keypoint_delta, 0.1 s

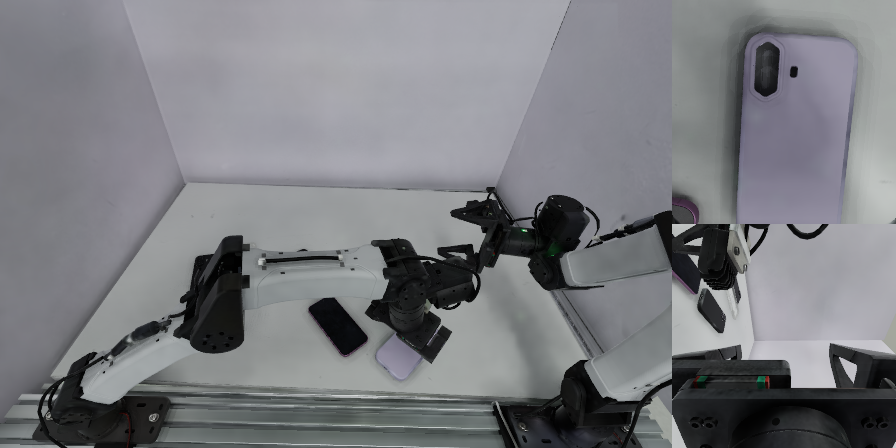R 237 427 474, -99 0 17, 0 -100 2, 98. L 149 570 345, 19 95 23, 74 1 -67, 98. Camera 652, 1 65 76, 100 -2 0

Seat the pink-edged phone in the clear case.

R500500500500505500500496500 L478463511509498515472508478
